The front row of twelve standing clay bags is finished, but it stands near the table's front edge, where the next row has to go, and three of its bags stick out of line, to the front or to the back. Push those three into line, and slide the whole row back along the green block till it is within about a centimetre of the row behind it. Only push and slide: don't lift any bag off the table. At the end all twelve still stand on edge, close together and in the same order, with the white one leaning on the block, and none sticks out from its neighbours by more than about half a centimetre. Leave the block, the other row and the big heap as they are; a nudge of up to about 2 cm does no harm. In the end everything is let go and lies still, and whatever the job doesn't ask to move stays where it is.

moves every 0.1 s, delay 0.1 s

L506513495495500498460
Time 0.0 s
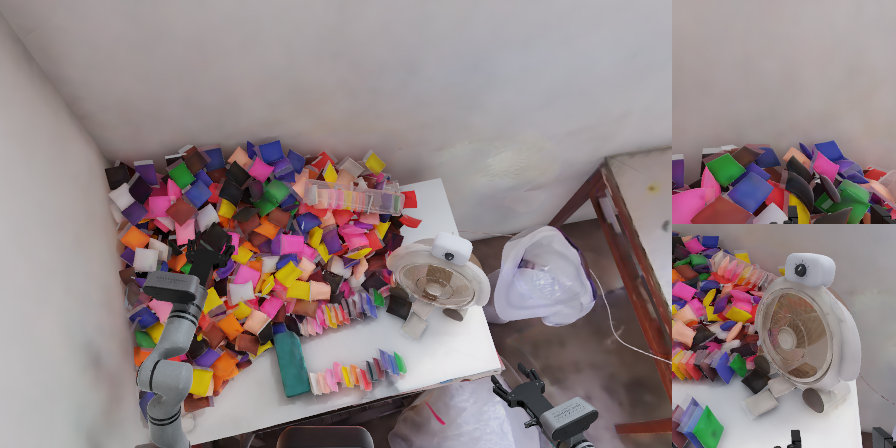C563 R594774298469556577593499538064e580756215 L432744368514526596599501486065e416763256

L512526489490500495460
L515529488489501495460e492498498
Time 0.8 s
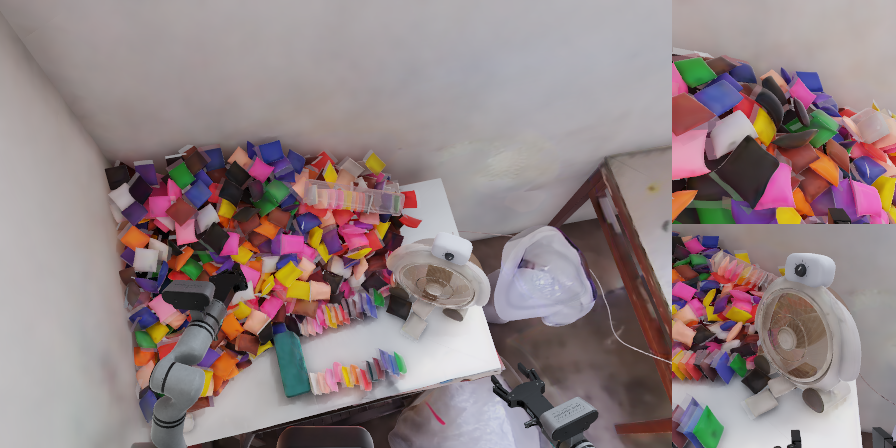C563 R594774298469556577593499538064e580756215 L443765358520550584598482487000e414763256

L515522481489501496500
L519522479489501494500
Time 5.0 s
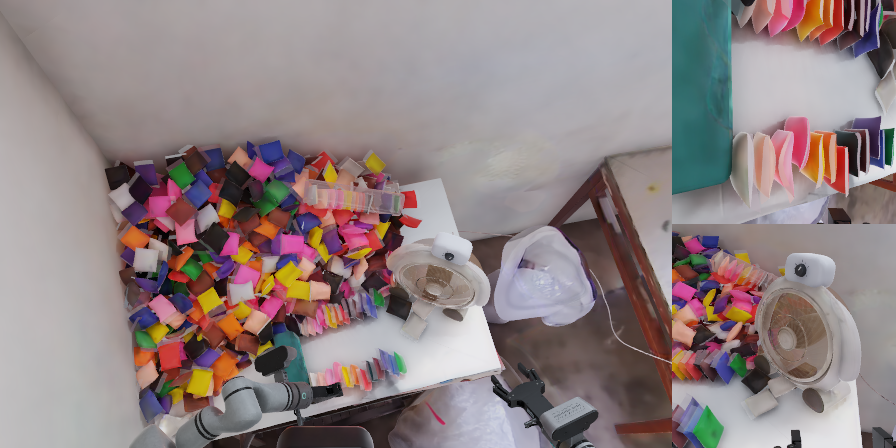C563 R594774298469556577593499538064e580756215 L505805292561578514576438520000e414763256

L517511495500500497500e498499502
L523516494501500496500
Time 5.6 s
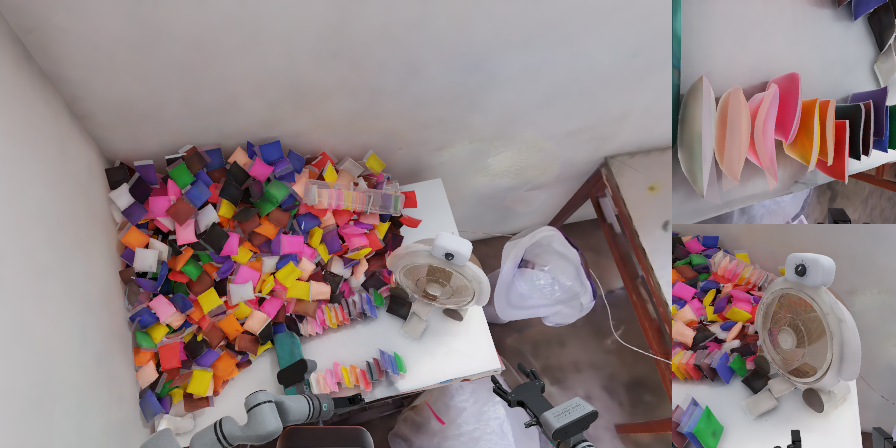C563 R594774298469556577593499538064e580756215 L518813288567573514570432521000e417764254

L529519490500500496500
L519509494500499497500
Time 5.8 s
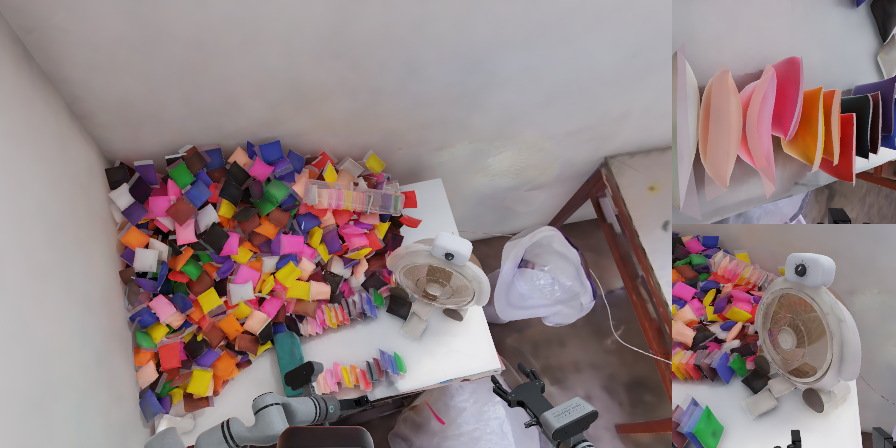C563 R594774298469556577593499538064e580756215 L523817286568572514569431521000e419765254

L514507504e505496515
L517511512502500500500e509493524
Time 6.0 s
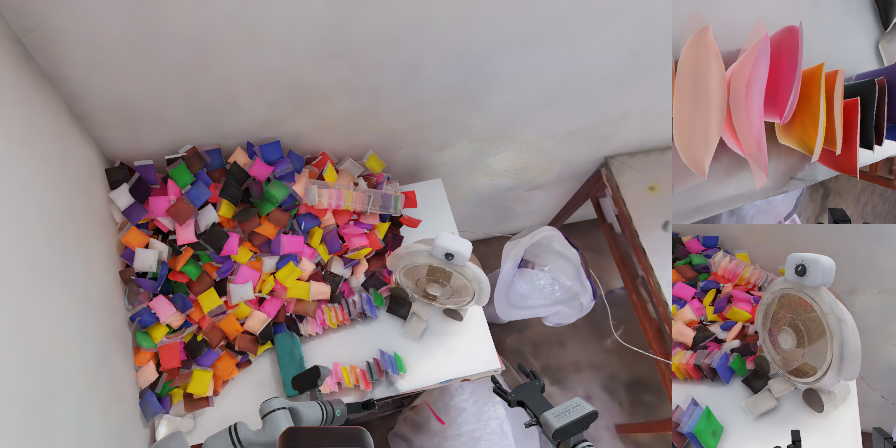C563 R594774298469556577593499538064e580756215 L527819286569571514567429522000e422765253

L512509514505502501500
L506503513505501501500
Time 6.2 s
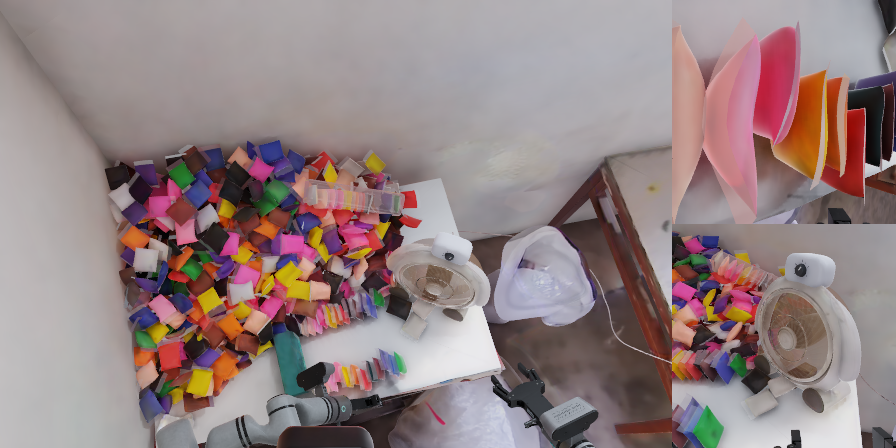C563 R594774298469556577593499538064e580756215 L530822288569571515568429520000e423764258

L499501520508500502500
L496500527510500502500e497493515
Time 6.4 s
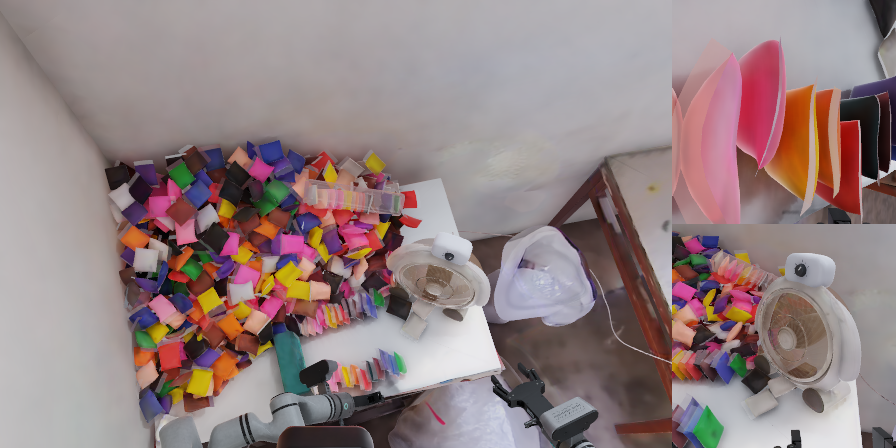C563 R594774298469556577593499538064e580756215 L530822291568571518569429517000e424764259

L494499530507500501500e494487525
L492500531504501501500
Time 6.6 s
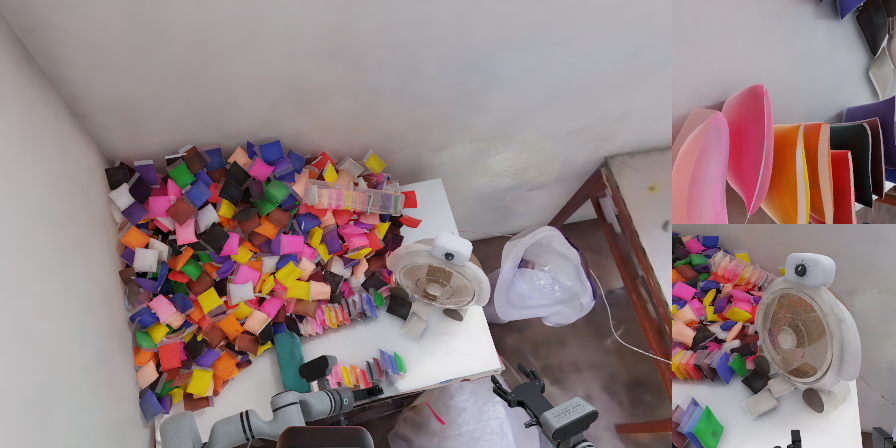C563 R594774298469556577593499538064e580756215 L529822297568570522569429513000e424762262

L494501523
L497500513
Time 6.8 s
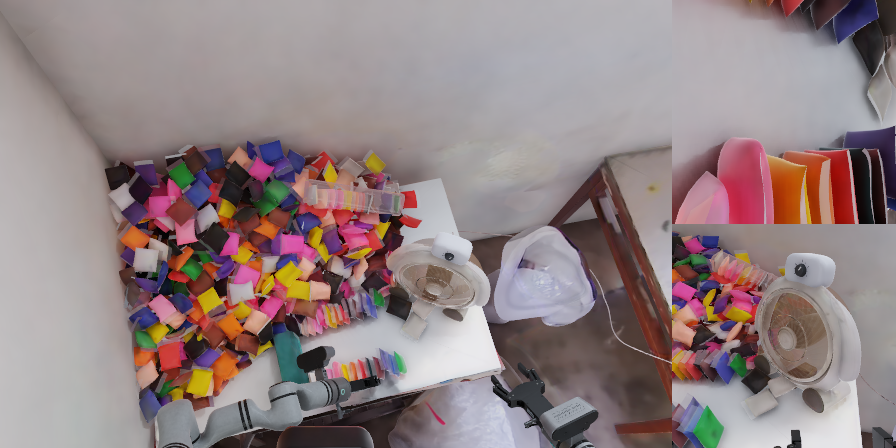C563 R594774298469556577593499538064e580756215 L528822302567570523570429511000e422760267

L500500498
L502500488e499501499
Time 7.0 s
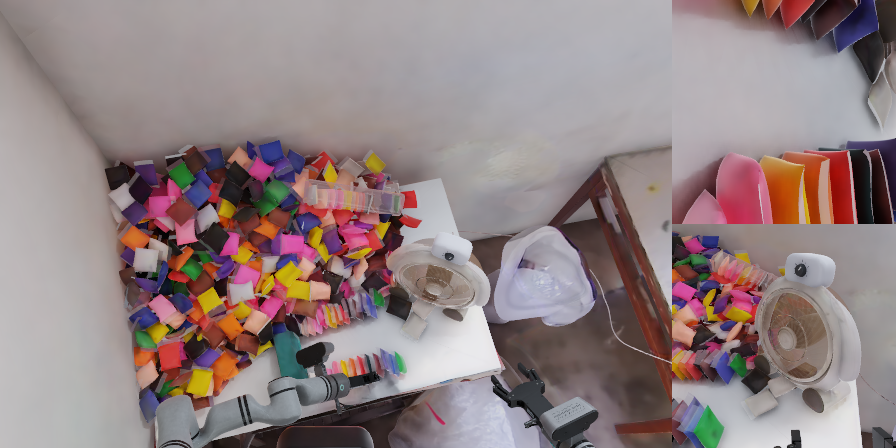C563 R594774298469556577593499538064e580756215 L528822304567570523570429511000e422759268

L505501478498500500500e500502496
L505500477498500500500
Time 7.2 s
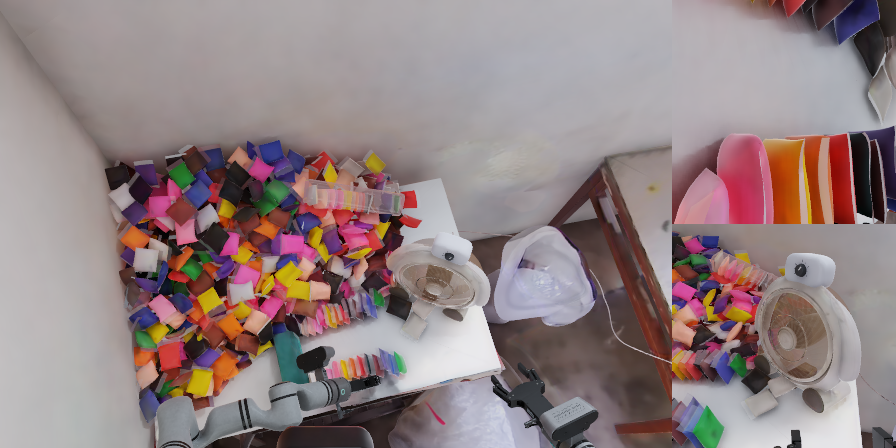C563 R594774298469556577593499538064e580756215 L528822300567570523570429512000e422760267

L514501481496499499500
L523502486495500499500
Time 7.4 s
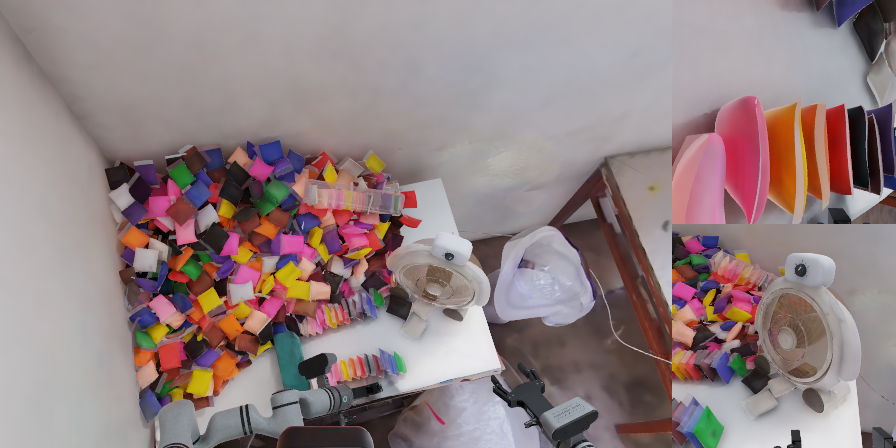C563 R594774298469556577593499538064e580756215 L530822296568570522569429514000e423760266

L528500496497500499500e524493515
L528499502e525490519
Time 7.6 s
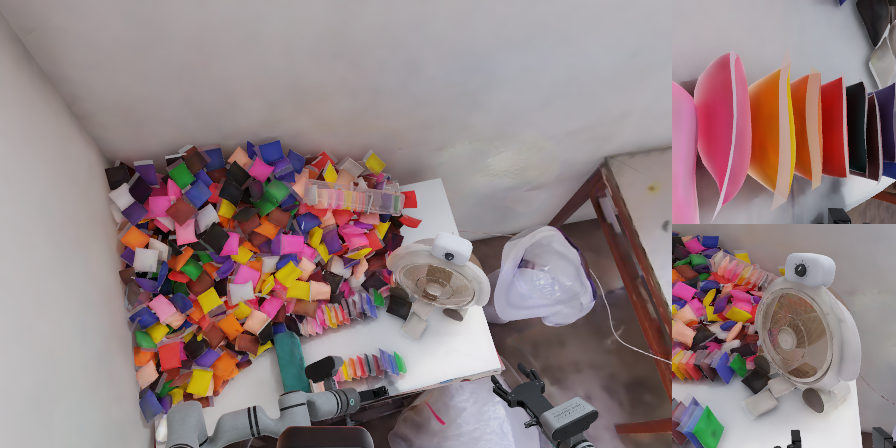C563 R594774298469556577593499538064e580756215 L535823294568571520569429517000e428761267

L528498505
L528498505
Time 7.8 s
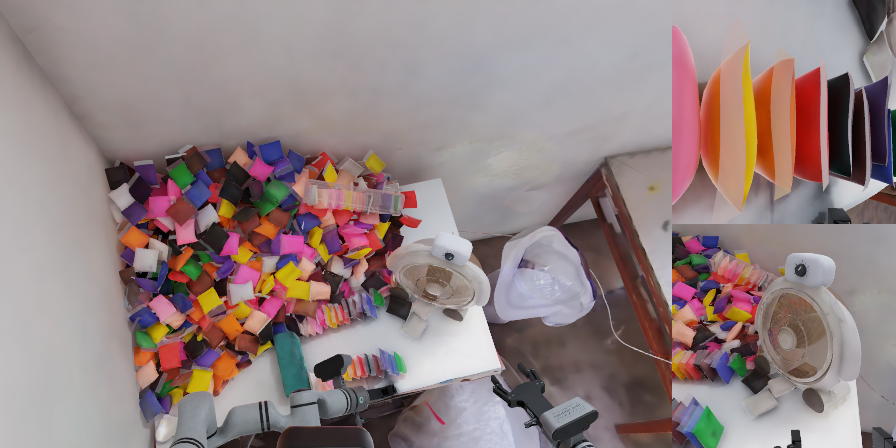C563 R594774298469556577593499538064e580756215 L540823296568571520569429517000e432759270

L527498509502501500500
L524499514504501501500e527476525
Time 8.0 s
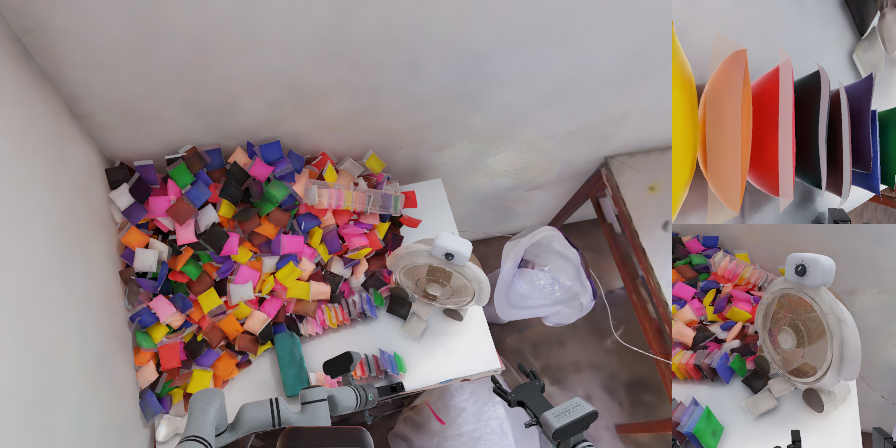C563 R594774298469556577593499538064e580756215 L545823297568571520569429517000e438757273

L512498518505502501500
L501497521506502501500
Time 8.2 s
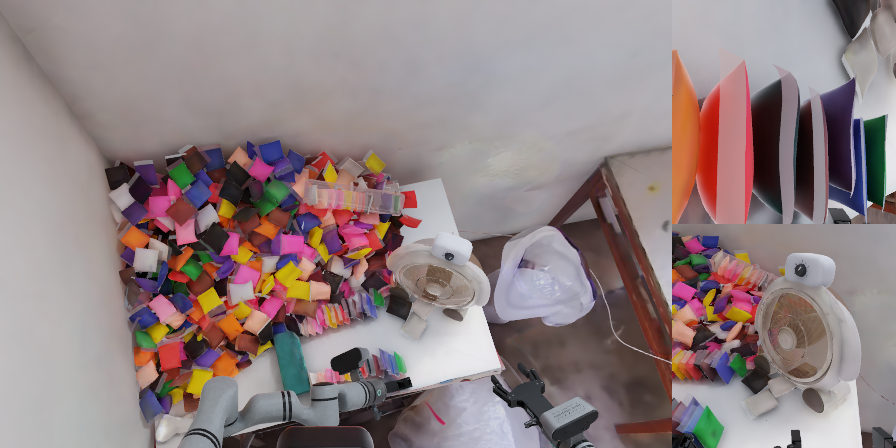C563 R594774298469556577593499538064e580756215 L549823300568571521569429515000e442753277

L494501524503500501500
L495500524
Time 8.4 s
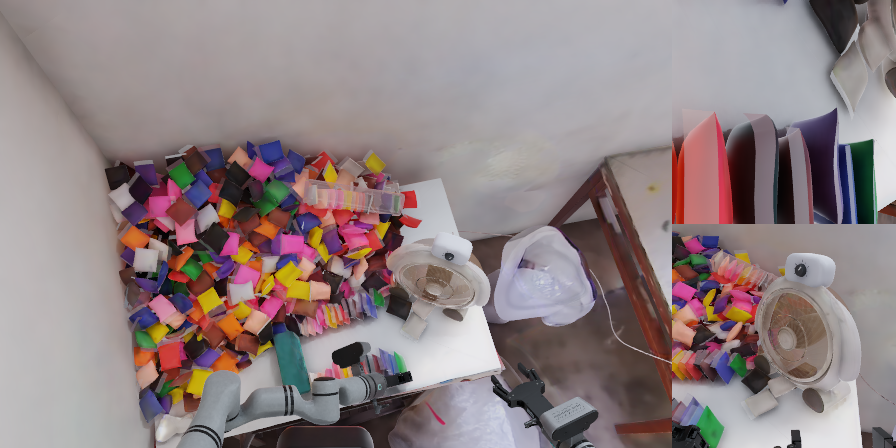C563 R594774298469556577593499538064e580756215 L549823305567570523570429512000e443750280

L494500525e502480518
L493500524e503479517
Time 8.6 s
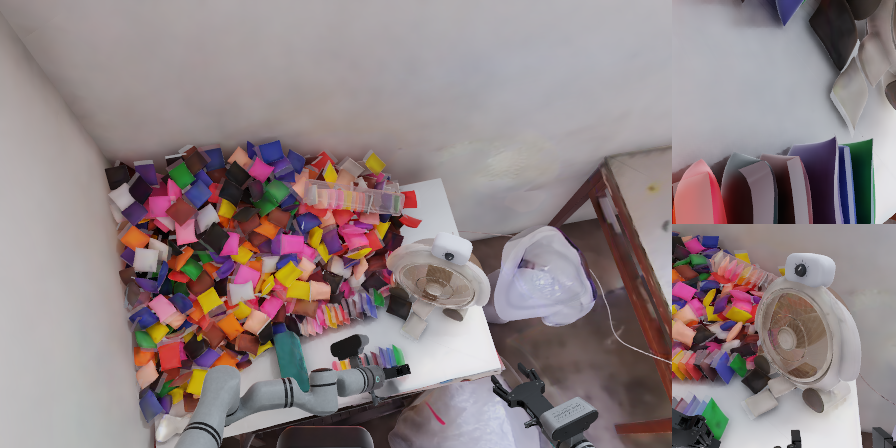C563 R594774298469556577593499538064e580756215 L548823309567570523570429512000e443747282

L495499520
L497499514
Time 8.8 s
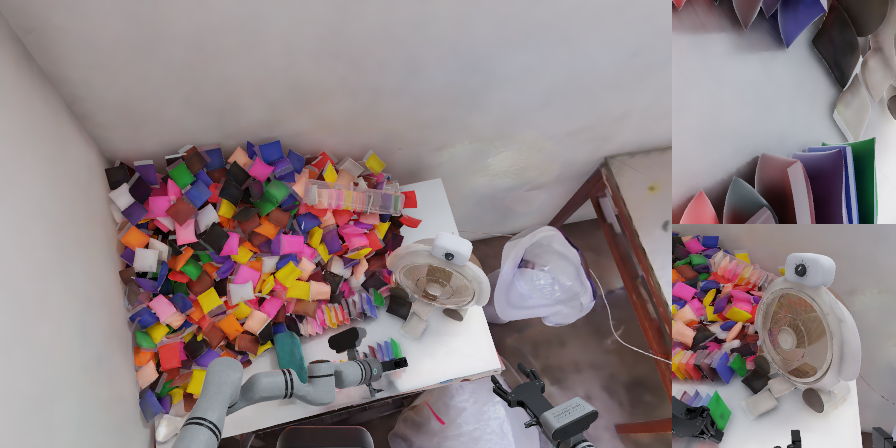C563 R594774298469556577593499538064e580756215 L547823313567570523570429512000e444744285

L501500497
L503500486
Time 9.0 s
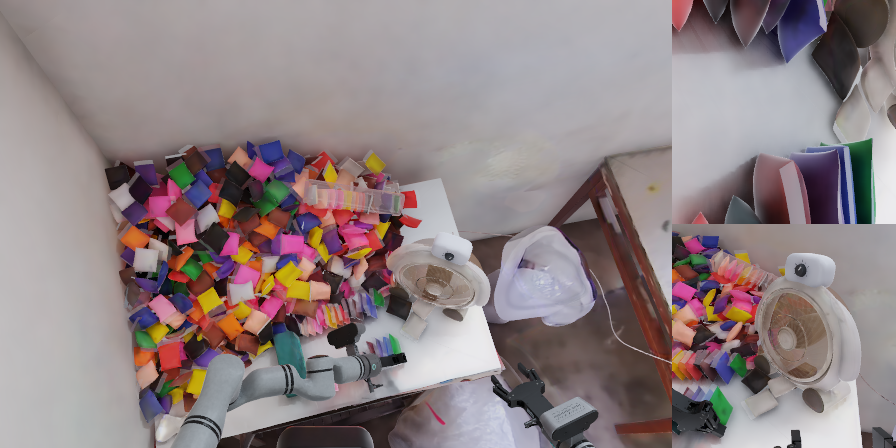C563 R594774298469556577593499538064e580756215 L546822315567570523570429512000e444743286

L505501474
L506501471
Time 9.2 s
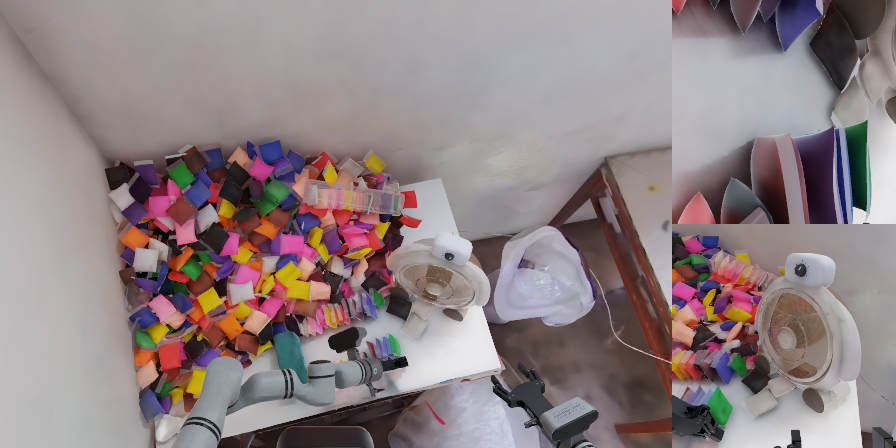C563 R594774298469556577593499538064e580756215 L547822311567570523570429511000e443745284

L495501474
L484501478e481508496
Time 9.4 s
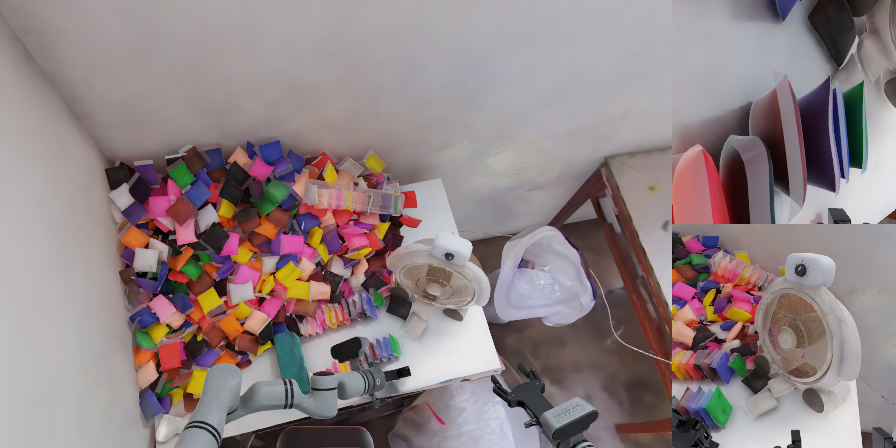C563 R594774298469556577593499538064e580756215 L548822305568570523570429511000e442748282

L471503486e472504500
L465501492500500501500
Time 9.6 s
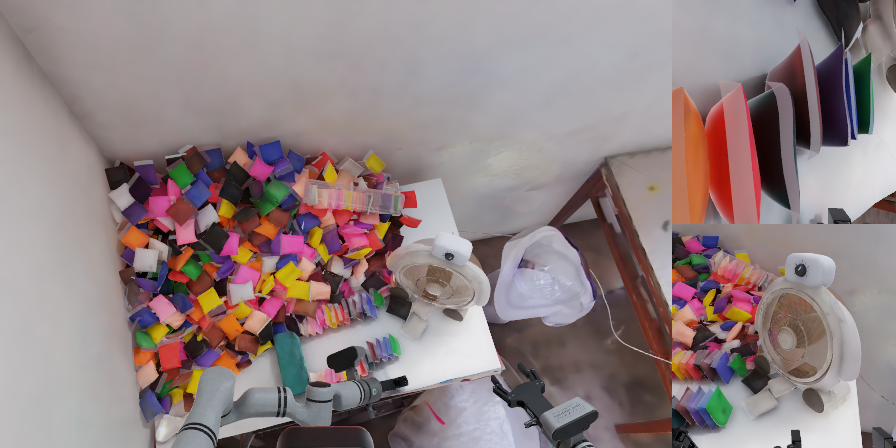C563 R594774298469556577593499538064e580756215 L545822300568570522569429512000e438750281

L465502494
L465502492498498500500
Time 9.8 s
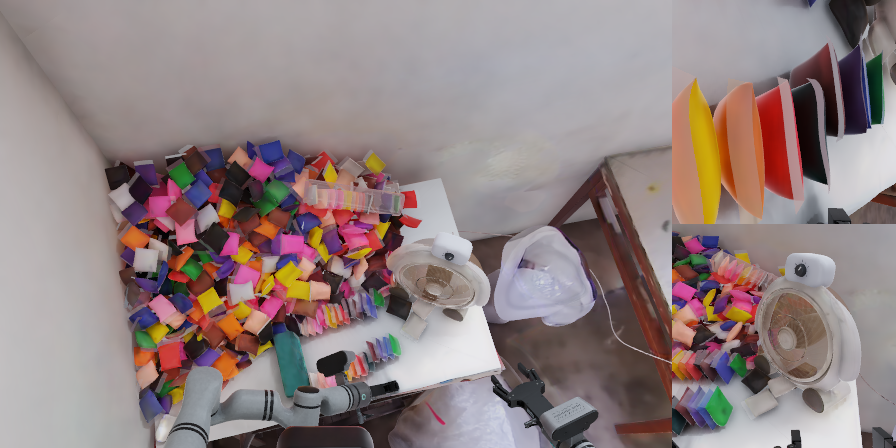C563 R594774298469556577593499538064e580756215 L538822298568570522570429511000e431750281

L465502488497499499500
L465503489497499500500
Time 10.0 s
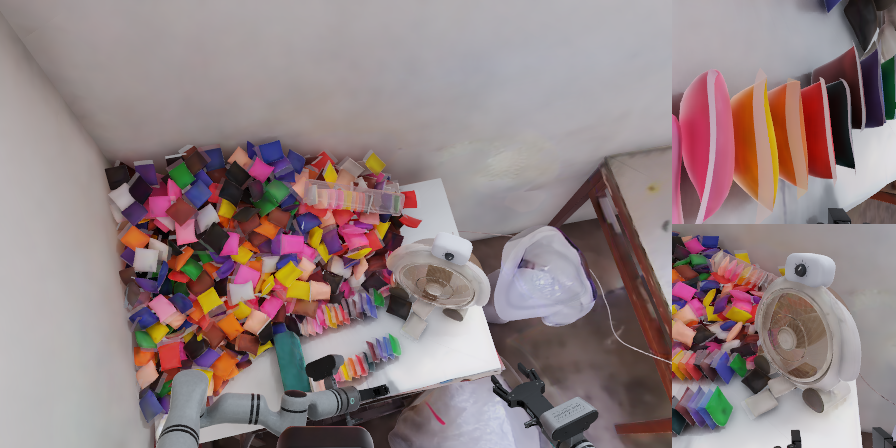C563 R594774298469556577593499538064e580756215 L532821295568570521569429513000e424751279

L465502491e465505482
L464501493e464506478
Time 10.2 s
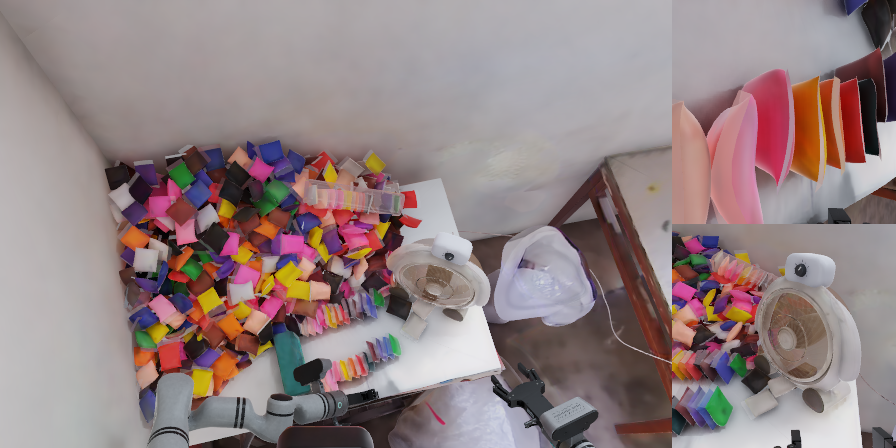C563 R594774298469556577593499538064e580756215 L525821292569570520569429513000e417751277

L464503495
L468503501501498501500
